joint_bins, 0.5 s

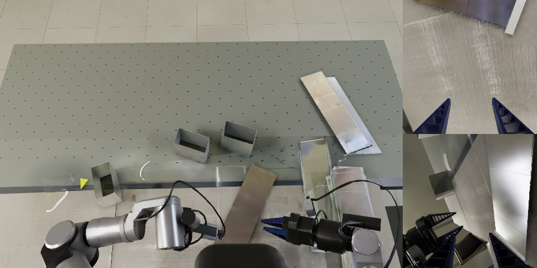R joints 7 -35 -14 -112 -102 78 -62, 284 -162 115, 33 85 -41, -34 -30 -89, 41. L joints -52 45 -48 -132 60 100 107, 271 85 86, 9 -15 -98, -98 18 -12, 50. Camera 62 36 1174, 46 0 -89, -1 -100 0

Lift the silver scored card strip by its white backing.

128 128 128 128 128 128 128 100 92 112 82 139 138 120 118 108
